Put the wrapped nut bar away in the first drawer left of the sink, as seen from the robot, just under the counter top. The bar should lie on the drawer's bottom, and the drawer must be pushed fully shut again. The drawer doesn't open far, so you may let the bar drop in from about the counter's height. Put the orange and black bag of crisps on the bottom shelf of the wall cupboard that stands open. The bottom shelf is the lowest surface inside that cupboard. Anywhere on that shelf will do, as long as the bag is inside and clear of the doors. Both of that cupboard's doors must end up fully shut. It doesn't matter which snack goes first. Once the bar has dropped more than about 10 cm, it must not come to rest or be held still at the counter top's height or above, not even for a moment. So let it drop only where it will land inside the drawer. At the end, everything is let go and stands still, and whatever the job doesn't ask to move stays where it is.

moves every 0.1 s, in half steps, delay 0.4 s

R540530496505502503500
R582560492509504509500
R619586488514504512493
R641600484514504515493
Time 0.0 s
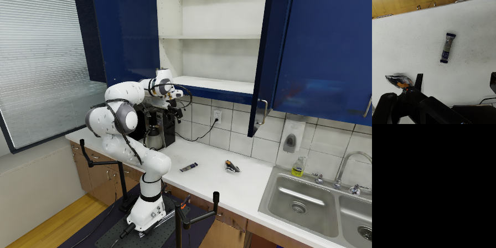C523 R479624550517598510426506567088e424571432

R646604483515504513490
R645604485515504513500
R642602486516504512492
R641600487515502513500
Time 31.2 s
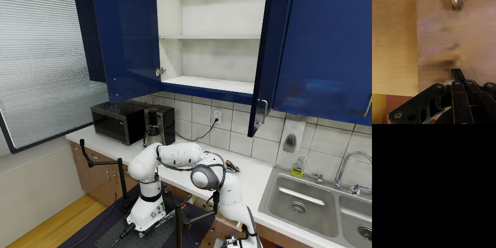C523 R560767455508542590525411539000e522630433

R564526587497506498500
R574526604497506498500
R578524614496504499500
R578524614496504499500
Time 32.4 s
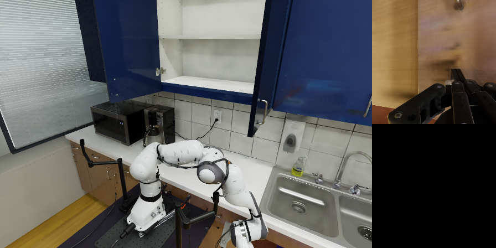C523 R576767480508542590524411540000e527630444

R531528536497506500500
R529528532497506498500
R525528527497506498500
R525526527498506499500
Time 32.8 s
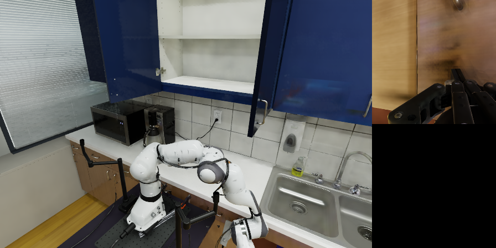C523 R578767483508542590524411539000e527630445

R525526527498506499500
R525526527498506499500
R525526527498506499500
R525526527498506499500
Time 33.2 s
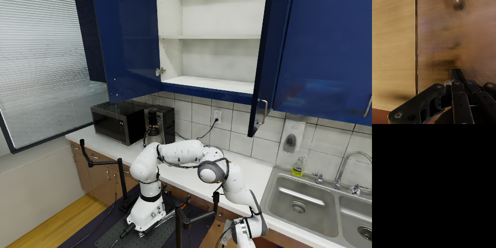C523 R578767484508543590524412540000e527630446

R525526527498506499500
R499514484498506499500
R473502442498506499500
R447486401498506499500
R423468370500506497500
R424424383500506497514
R434386409500508497507
R457350457498506499514
R474330492497504500500
R482320515495504504516
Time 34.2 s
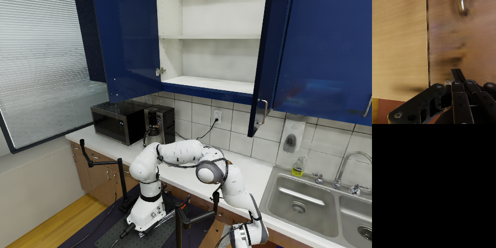C523 R573766470509543590527412540002e525627442

R485318521495506507508
R482326539495510511518
R481334555494514515511
R478370597493520520520
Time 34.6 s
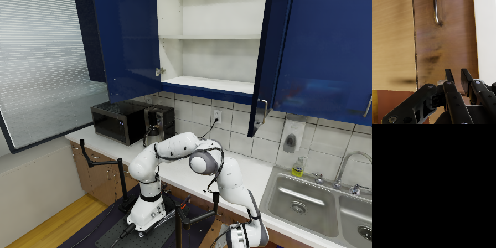C523 R568746460512542590528411537018e519611438

R479402630493524524511
R481446658490528527520
R484478672490530527510
R484496675491532530518
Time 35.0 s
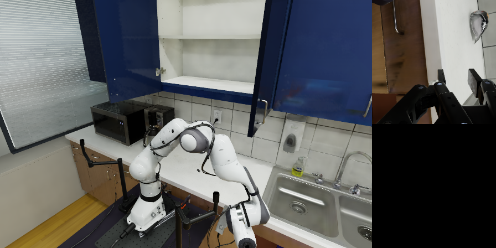C523 R569723463513542590532413537036e511592443

R486502669491534530510
R489502661491534530518
R491500658489534529510
R495498656490534527517
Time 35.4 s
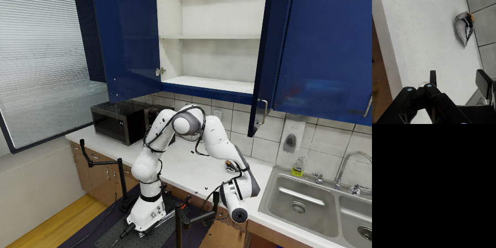C523 R568709487517545588548419533057e500577457

R498498655490534527509
R512506653493528524511
R527514649492524521500
R553526643494518513500
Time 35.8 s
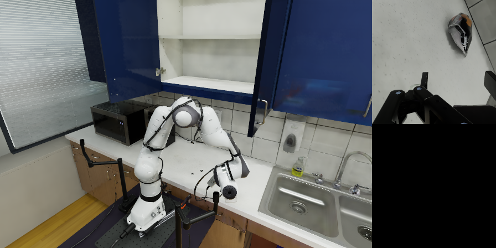C523 R567708515521550584564428527076e495573468

R577540640494514508500
R567548596494510505500
R548554553494508505500
R532552518494508505500
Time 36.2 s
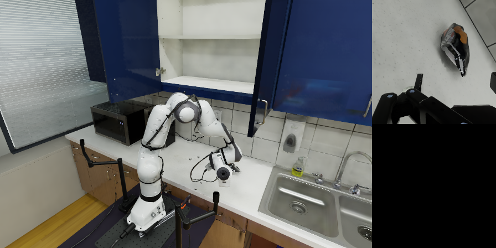C523 R567707537524554581573435521088e492571476

R523542499497508505500
R515534496495508504500
R513528495496508502500
R510524497496506502500
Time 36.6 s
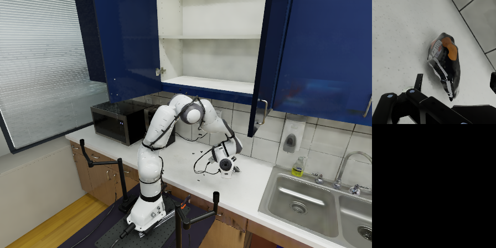C523 R574706554524555580575437520088e496575483

R506518502
R502510504
R499504504
R497500505
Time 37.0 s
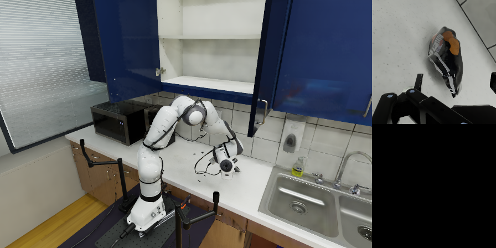C523 R576710554525556579576438519088e499577483

R496496502
R496496502
R498496499
R498496499
